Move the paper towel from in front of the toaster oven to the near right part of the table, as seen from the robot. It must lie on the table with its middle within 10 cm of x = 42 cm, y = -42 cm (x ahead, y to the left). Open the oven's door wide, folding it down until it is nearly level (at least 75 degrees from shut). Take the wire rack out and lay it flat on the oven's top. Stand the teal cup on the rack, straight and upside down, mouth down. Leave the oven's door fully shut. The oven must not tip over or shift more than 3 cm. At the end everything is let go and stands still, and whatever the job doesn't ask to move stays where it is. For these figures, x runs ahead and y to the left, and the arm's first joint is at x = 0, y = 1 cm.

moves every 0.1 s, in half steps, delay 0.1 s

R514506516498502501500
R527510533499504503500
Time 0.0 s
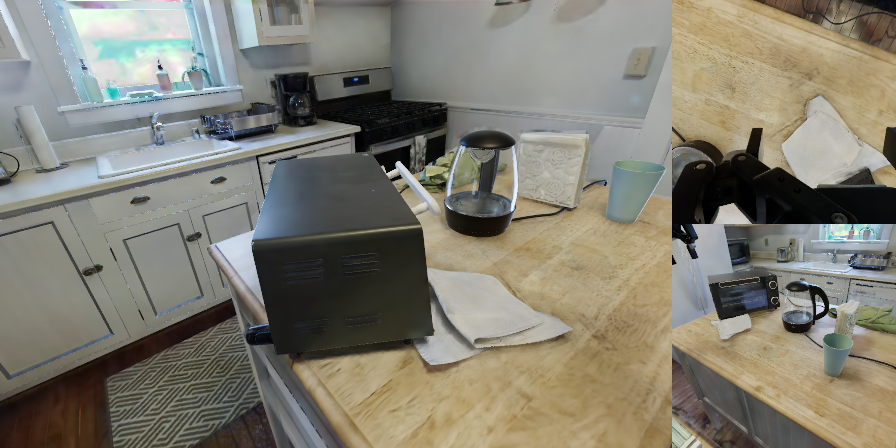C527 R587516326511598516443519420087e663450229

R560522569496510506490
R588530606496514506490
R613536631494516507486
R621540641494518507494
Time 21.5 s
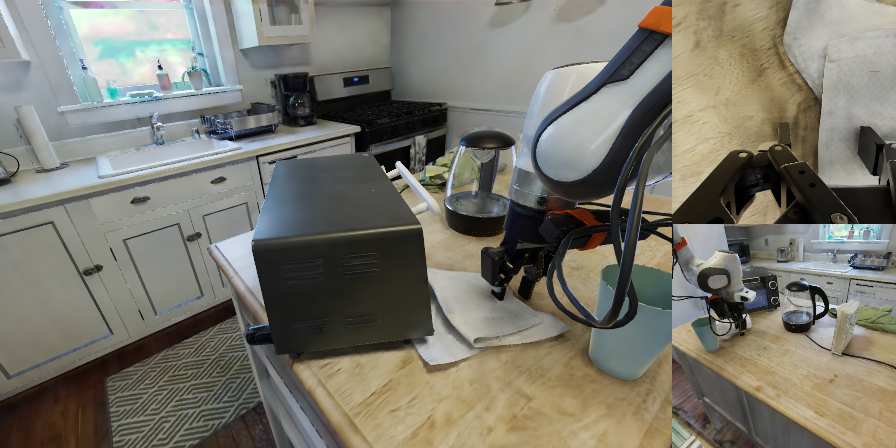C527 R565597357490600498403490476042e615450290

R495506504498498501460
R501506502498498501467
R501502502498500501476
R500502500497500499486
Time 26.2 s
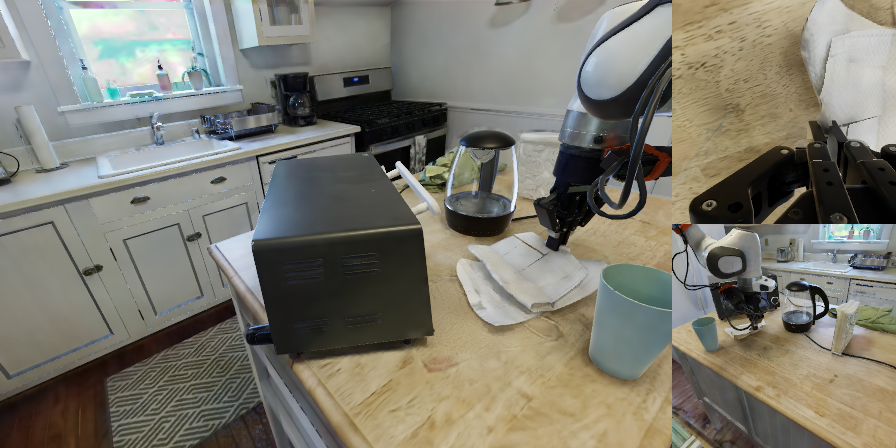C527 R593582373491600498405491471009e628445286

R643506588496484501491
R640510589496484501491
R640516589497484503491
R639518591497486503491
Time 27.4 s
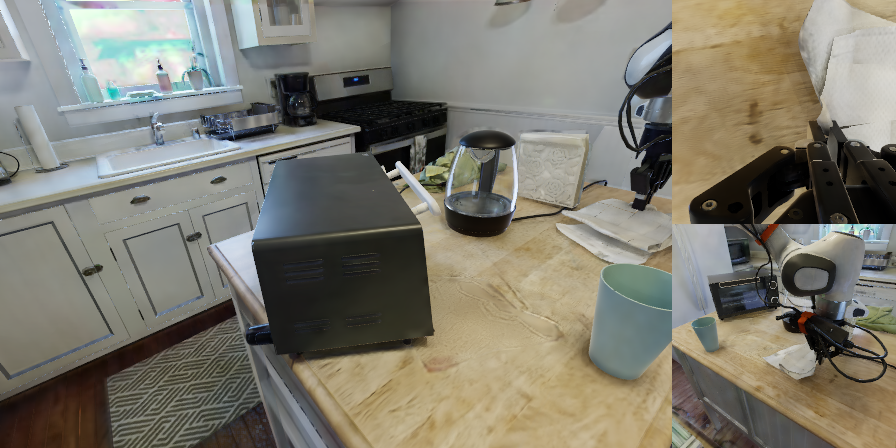C527 R664587412495600495411493455009e639462315

R563546560499492509491
R541546547499494509491
R520536537500496511491
R509526529502496510491
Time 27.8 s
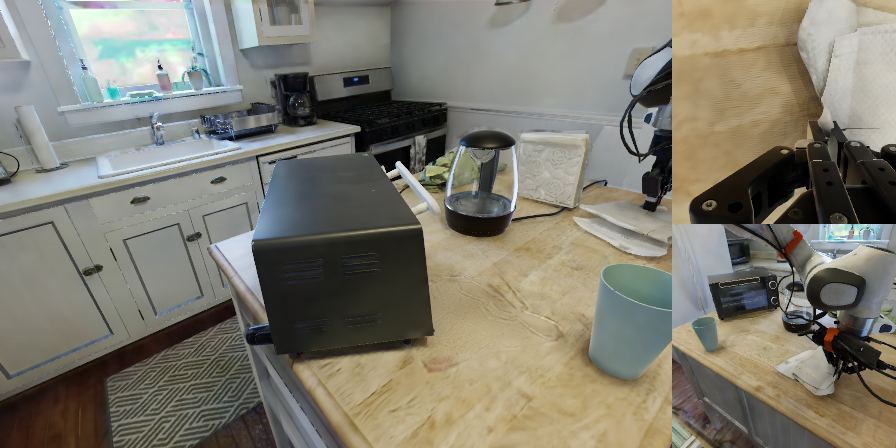C527 R674593418495600494412493453009e643470322

R499512522502498510536
R495502515502498510536
R491496510502498512535
R490496508502498512526
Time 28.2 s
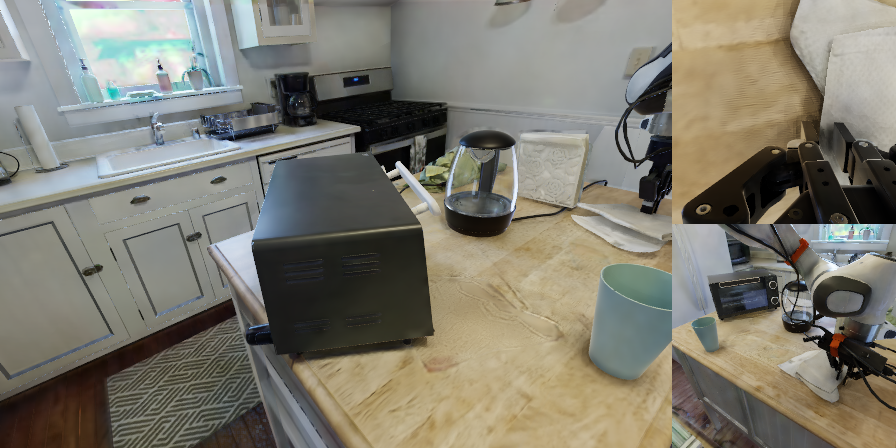C527 R675596420496600494412493453022e643474325

R491496505502498512517
R491496503502498512509
R494498502501498508500
R496498501
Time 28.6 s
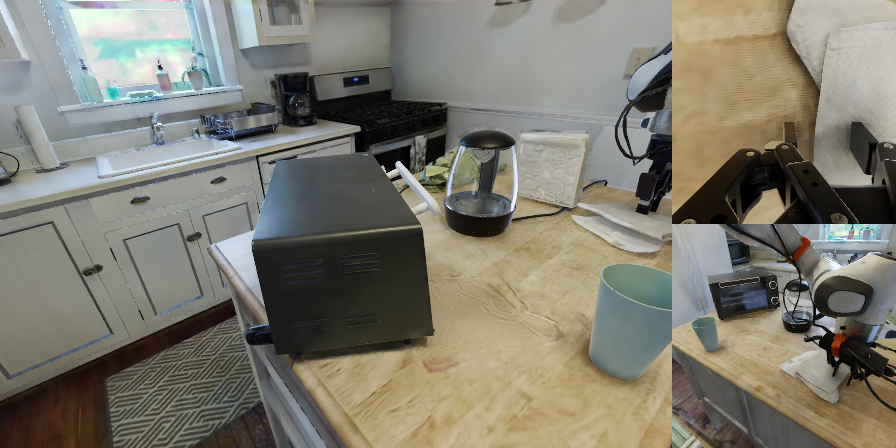C527 R674596421493600494413491452044e644474325

hold
R496500501
hold
hold
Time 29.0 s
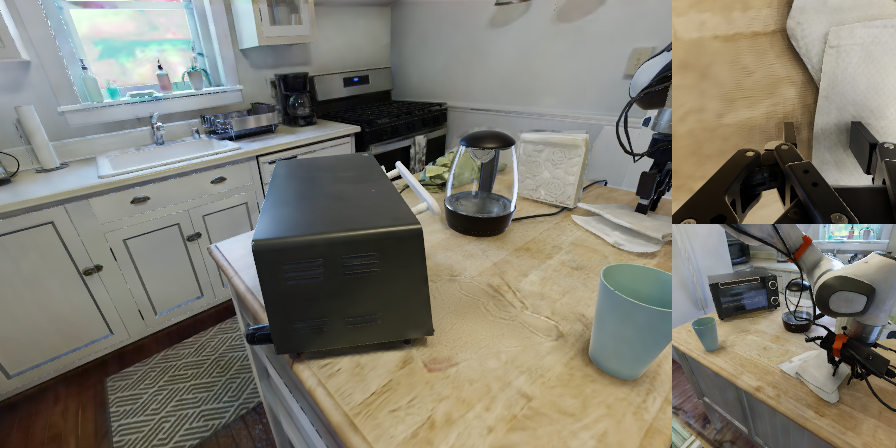C527 R674595421491599495413489452045e645474325

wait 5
R502484499
R502468499
R485434493502502499500
R470402483501504497500
R425382460500510496500
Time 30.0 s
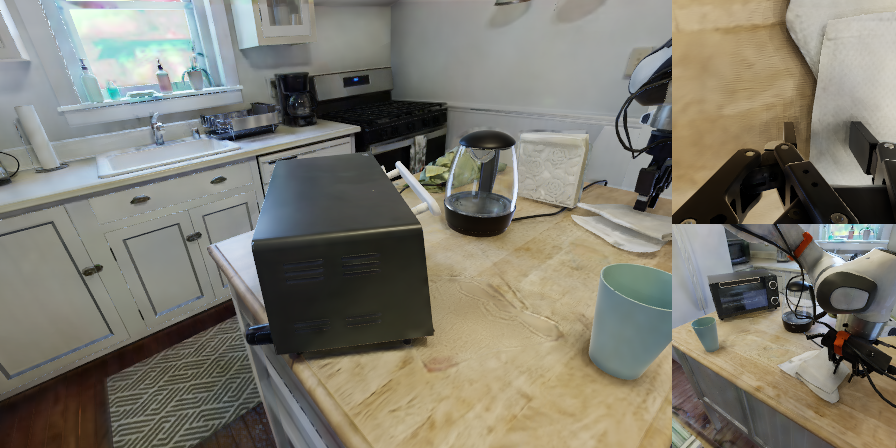C527 R673592422490599495413489452045e644472324

R385374436501514491500
R354382411500514487500
R339394395499516485500
R339406387501516485494
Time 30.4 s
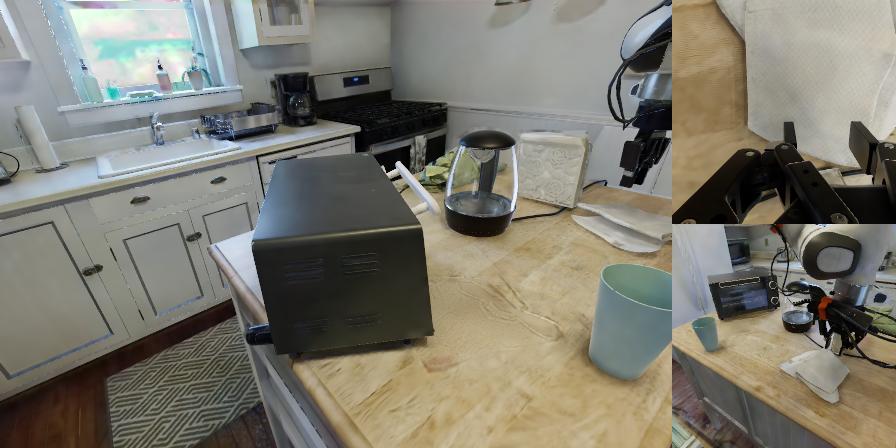C527 R653574418492600497410492456045e638461313

R345414387501516487494
R350422389503518486494
R353426392506518487500
R351430393506518487493
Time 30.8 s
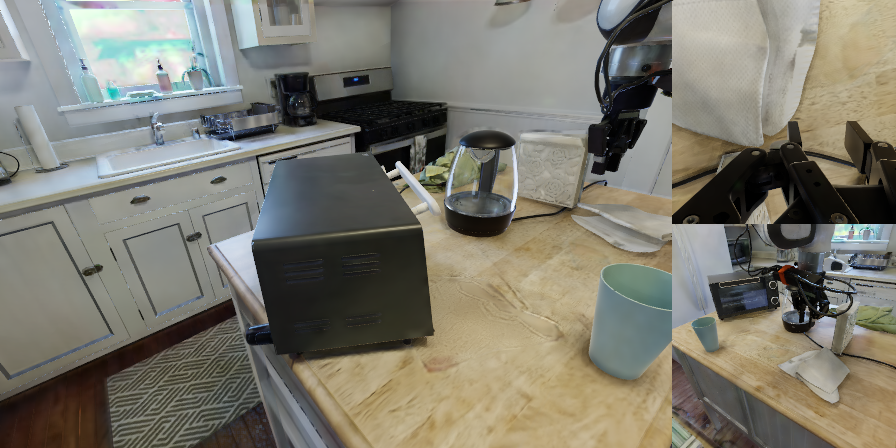C527 R630563408497600497408496462038e632451300

R348432394504516488494
R346436395504516488500
R347440399503516486500
R349444403505516485500
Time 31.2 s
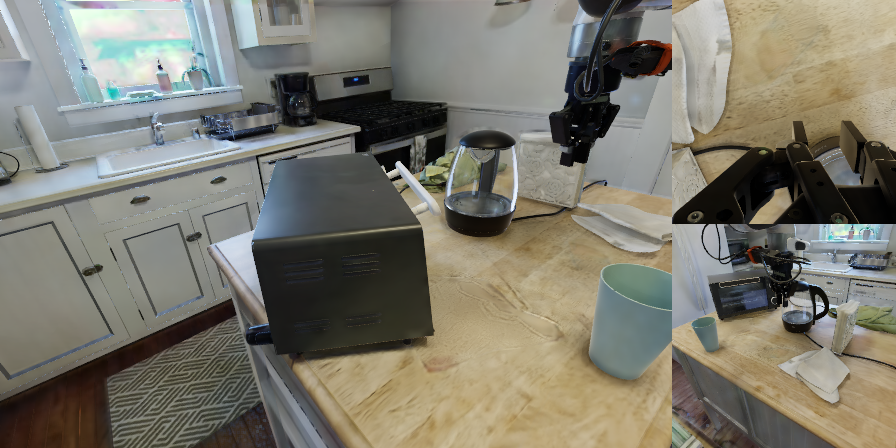C527 R601551394502600498405501470031e629446287

R350448406505518485500
R351452410505518485500
R352454416505518485500
R349456422507516485500
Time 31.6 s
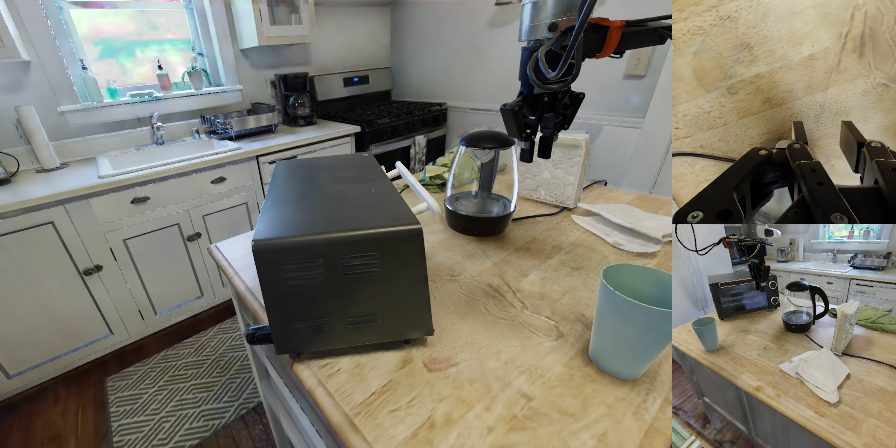C527 R574544381506600499403506477031e626444281

R347460427507516485500
R345468432507518485500
R340478436507518485500
R350492447505516485500
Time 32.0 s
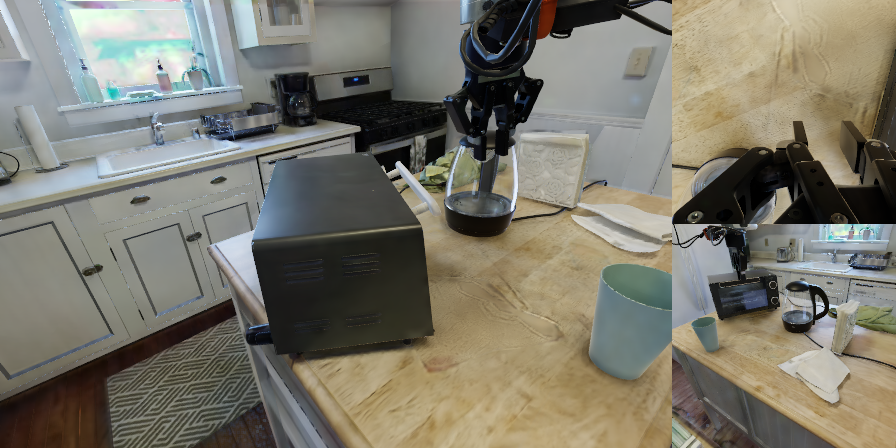C527 R549537367510599500402510484031e620445280

R360502456505516485500
R396508473506512487500
R427508487506510487500
R462506501505508490500
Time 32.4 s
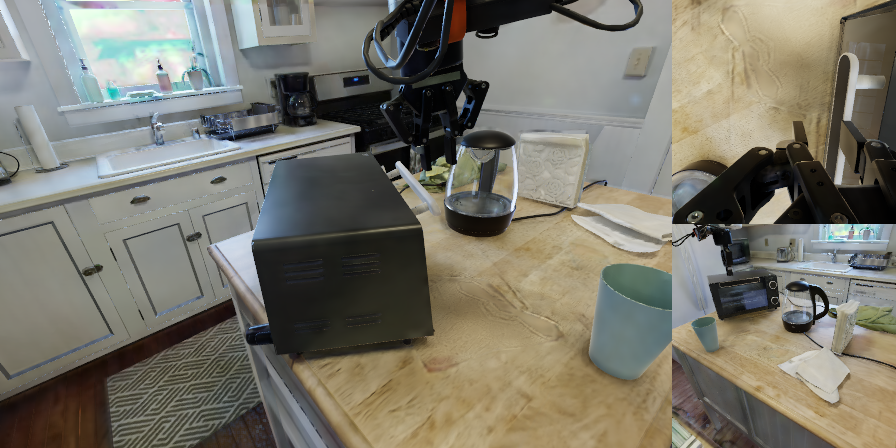C527 R532537360514599500402514488031e613448283

R486502507505506492500
R498498511506504493500
R503496507506504493500
R504496505504502494500
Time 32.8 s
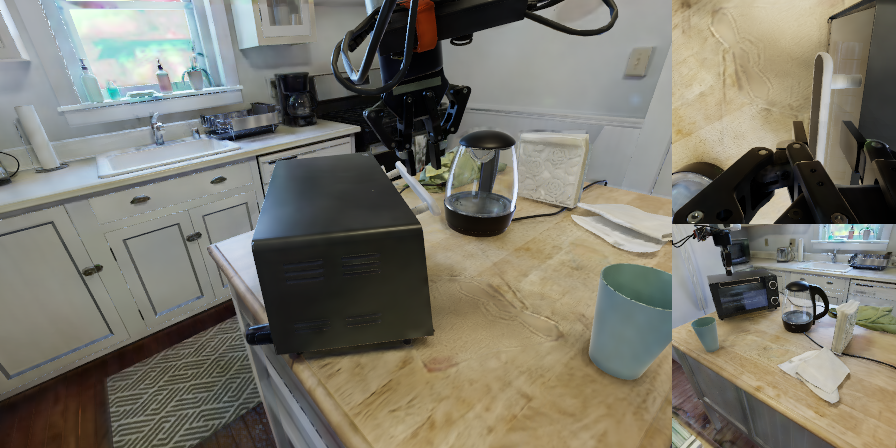C527 R528538360515599499402515490031e609450285

R506498504504502494500
R503500503505502496500
hold
hold
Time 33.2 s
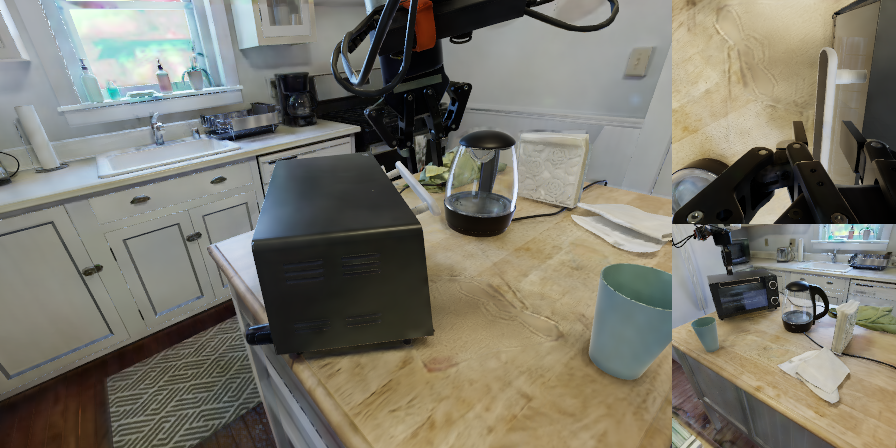C527 R529538360517598501402517492031e609451286

hold
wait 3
R501510502
R501520502
R501542504
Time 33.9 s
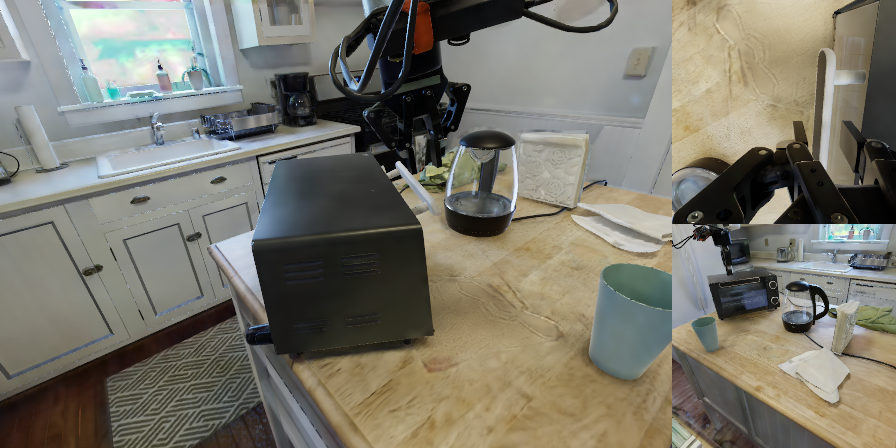C527 R528538360518598501402518492031e608451286

R500560506
R501570508
R502570510
R503556509
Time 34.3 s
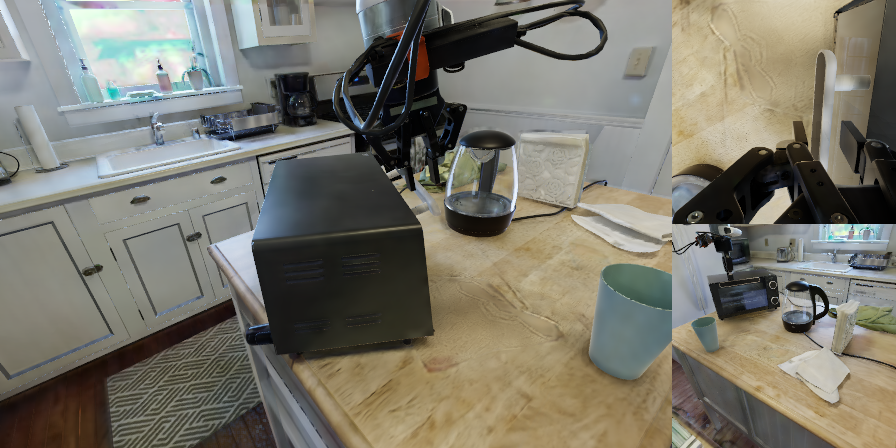C527 R528547360519598501402519491031e607452287

R503540507
R505520507501502504488
R504508505501502504488
R515504507502502510491
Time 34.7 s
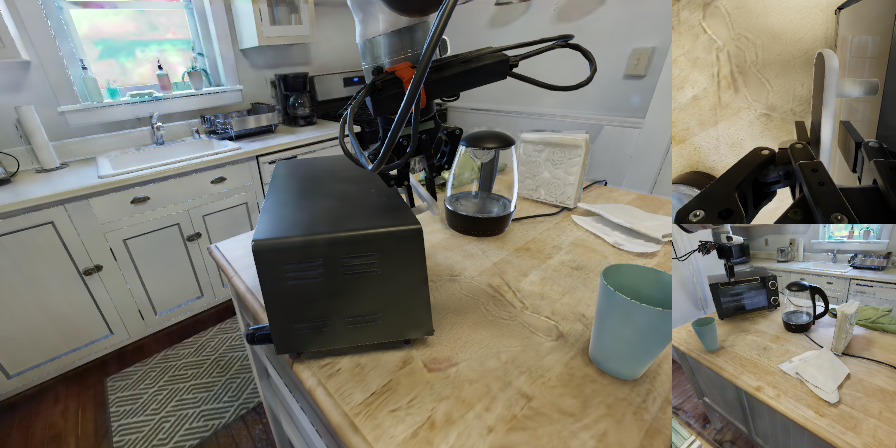C527 R528551361519598500402519492020e606453288

R526504507502500516500
R556510507499500530500
R584512501496500542500
R603518496494500551500
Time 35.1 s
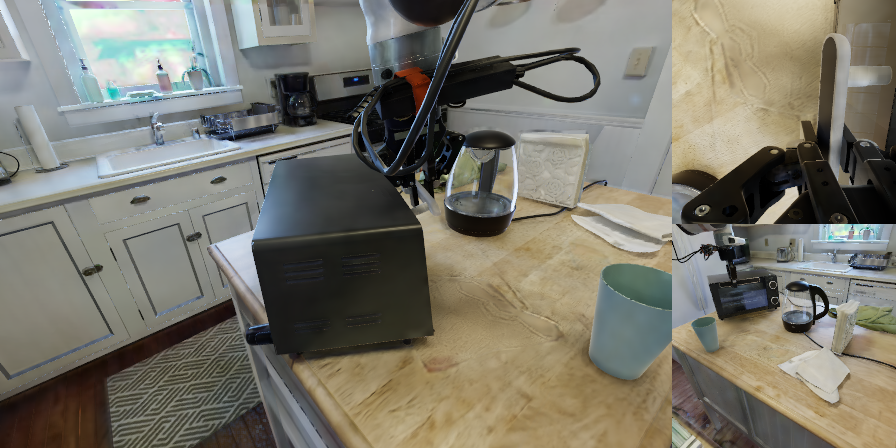C527 R530554364510600501401510492019e610451287

R616522491494500553500
R617532487497498555500
R611540484499498556500
R603552483499500556500
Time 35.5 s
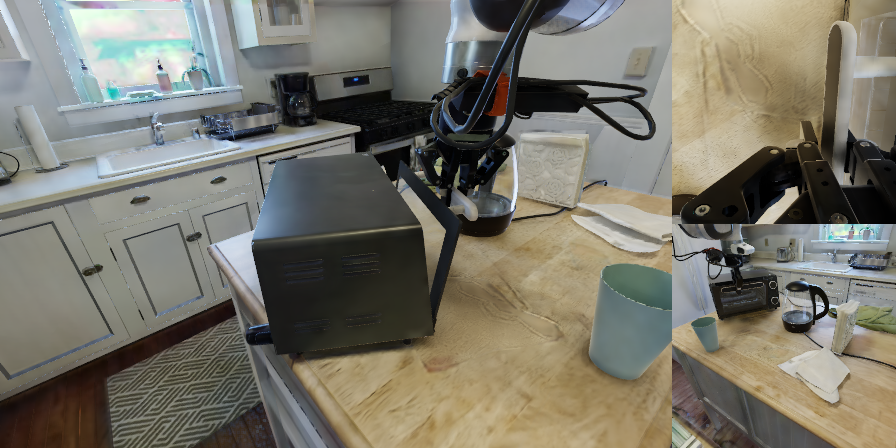C527 R542558366487599497401487492019e619446283

R597558485501500553500
R588566491501502553500
R580570496502502552500
R570576500504502552500
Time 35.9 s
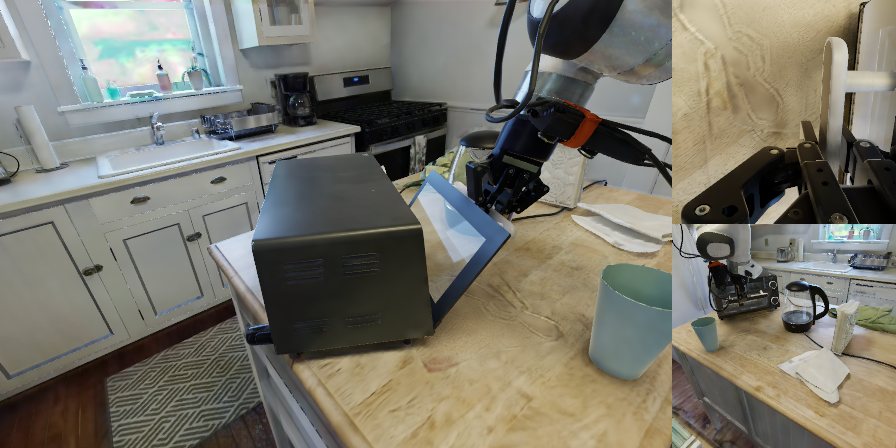C527 R554568364460591493409460493019e625444281

R562582505504504550500
R548586508503504548500
R537588508502502546500
R525580510501502542500
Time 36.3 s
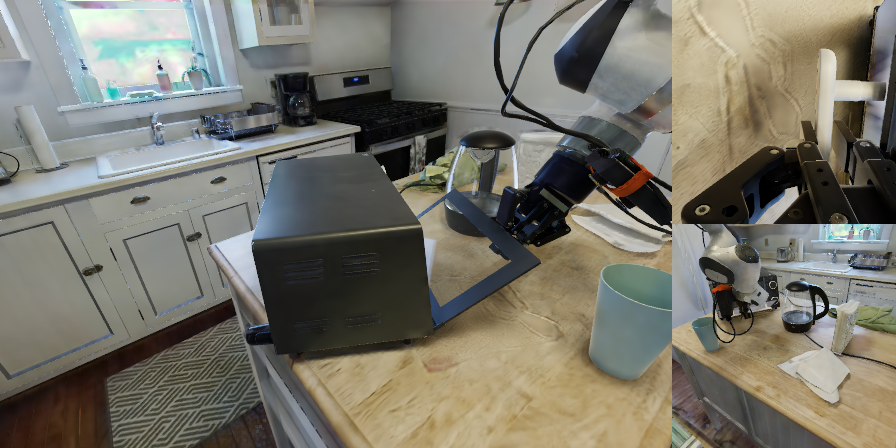C527 R562581363436576493424435495020e625447289

R517574511502502540500
R523546515502502529500
R530524519504504522500
R544496522505504513500
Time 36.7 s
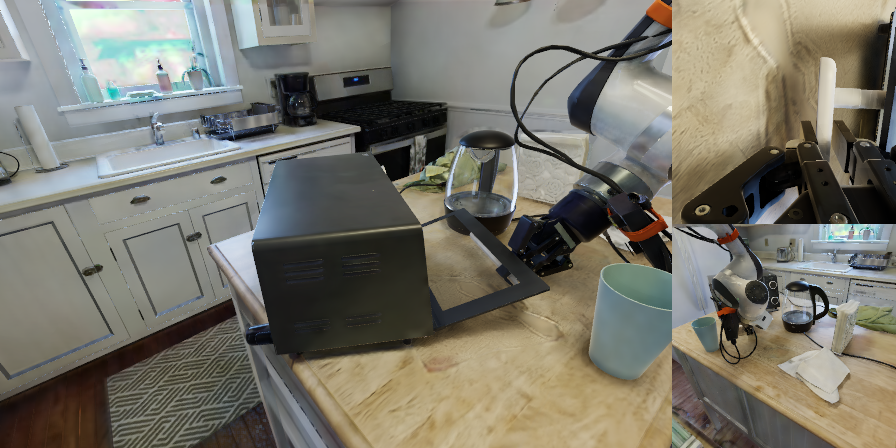C527 R565591362425565490435424495020e624452299

R555474522505506509500
R552442519505506507500
R545416513506504504500
R532412505505502502500
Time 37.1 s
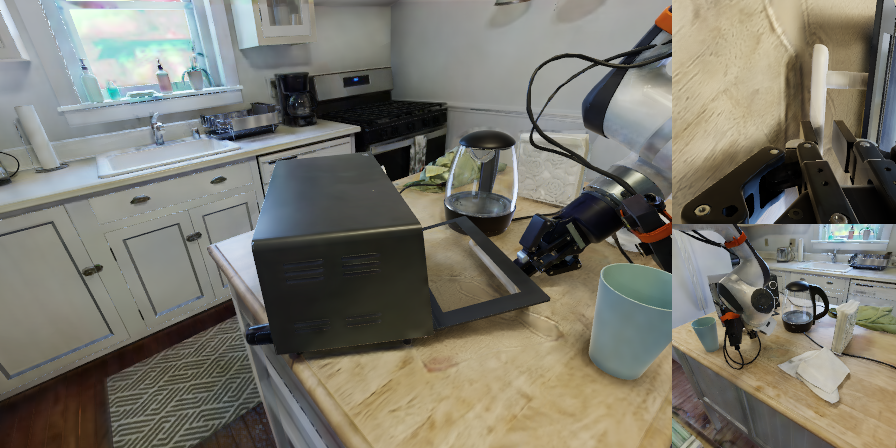C527 R571588365422563492438422495020e626452299

R525418497
R519444489
R522470483
R522486483
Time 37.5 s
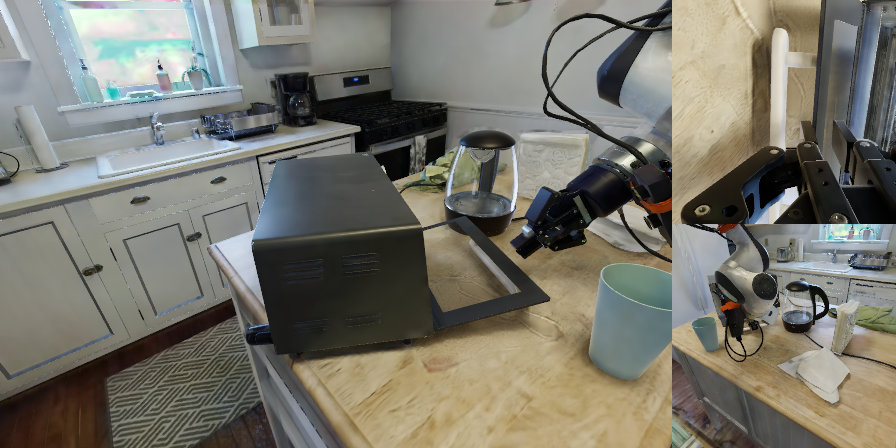C527 R571579367422562493438422493020e629449295

R522494485
R521496488
R522494490
R518492491
